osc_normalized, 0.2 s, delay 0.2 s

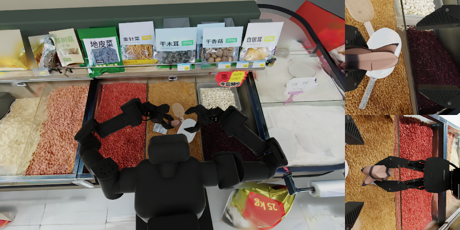R 377 -115 248, 21 71 -67, 98 -16 14, 98. L 400 -40 191, 1 -59 -81, -97 19 -15, 32. Camera -195 -9 1281, 52 -3 -85, -8 -100 -1

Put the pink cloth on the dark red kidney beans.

[0.034, 0.093, -0.081, 0.000, 0.000, 0.000, -0.80, 0.000, 0.000, 0.000, 0.000, 0.000, 0.000, 1.00]
